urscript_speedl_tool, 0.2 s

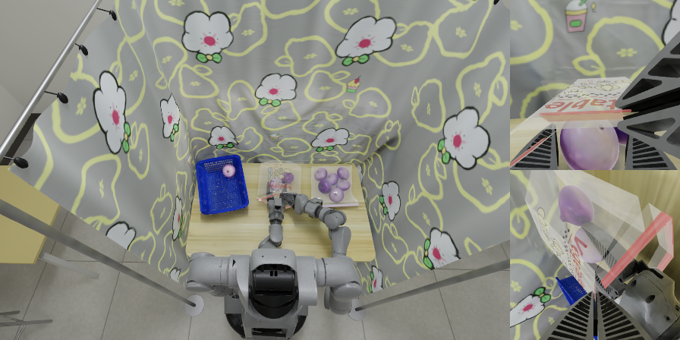R 128 1311 658, -65 46 60, -6 77 -64, 1. L 105 1381 763, 6 9 99, 100 5 -7, 91. Camera 1428, -1 85 53, 100 2 0

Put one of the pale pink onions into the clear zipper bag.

speedl(in_tool([0.000, 0.000, 0.000, 0.00, 0.00, 0.00]), a=5) # right
rq_move(255) # right
speedl(in_tool([0.006, 0.035, -0.138, -0.47, -0.02, -0.04]), a=5) # left
rq_move(61) # left
